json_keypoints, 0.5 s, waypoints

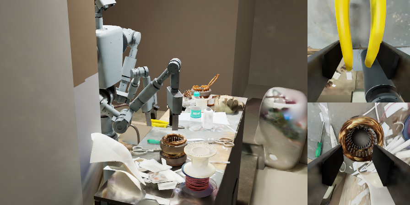R 480 -180 191, -1 0 -100, 49 -87 0, 50. L 259 100 65, 10 1 -99, -3 -100 -1, 57. Camera 948 -1737 902, -32 88 -34, 94 34 0
{"right": {"points": [480.9, -180.1, 310.8, 462.7, -149.7, 190.9, 497.4, -210.6, 190.7]}, "left": {"points": [246.4, 98.7, 184.0, 257.8, 61.4, 64.2, 260.0, 138.5, 65.2]}}

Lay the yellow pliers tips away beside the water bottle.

{"right": {"points": [480.9, -180.1, 310.8, 462.9, -150.0, 190.9, 497.2, -210.3, 190.7]}, "left": {"points": [261.7, 120.5, 159.8, 273.5, 88.6, 40.2, 274.6, 153.9, 40.7]}}
